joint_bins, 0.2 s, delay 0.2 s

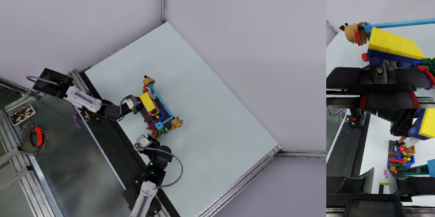R joints 30 66 26 0 -53 -42, 175 -62 112, 0 92 -40, 98 7 16, 41. L joints -56 86 19 57 -52 -4, 290 113 123, 99 -6 -10, -7 -99 -8, 24. Camera 217 -169 955, 15 21 -97, 81 -59 0

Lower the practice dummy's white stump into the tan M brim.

128 128 128 128 128 128 121 128 129 128 128 128 128 0
